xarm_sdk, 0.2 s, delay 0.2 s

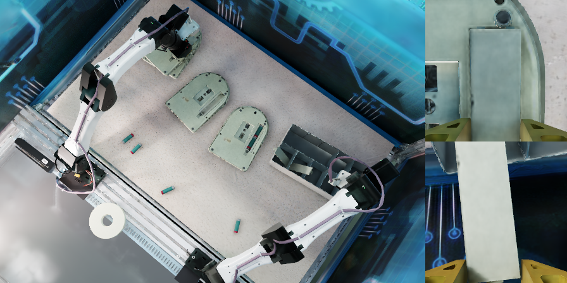R 484 -531 178, 19 -46 -86, 98 6 19, 29. L 560 275 89, 37 -5 -93, -13 -99 0, 28. Camera 138 -195 1281, 17 13 -98, 62 -79 0
right.set_servo_cartesian([483.6, -530.7, 177.8, 167.8, 27.9, 88.0])
right.set_gripper_position(264)
left.set_servo_cartesian([560.1, 274.8, 88.5, -180.0, -22.0, -7.6])
left.set_gripper_position(256)

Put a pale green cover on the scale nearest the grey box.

right.set_servo_cartesian([485.9, -538.4, 209.6, 162.5, 31.8, 83.9])
right.set_gripper_position(223)
left.set_servo_cartesian([561.4, 274.7, 90.7, -179.9, -22.3, -7.6])
left.set_gripper_position(223)
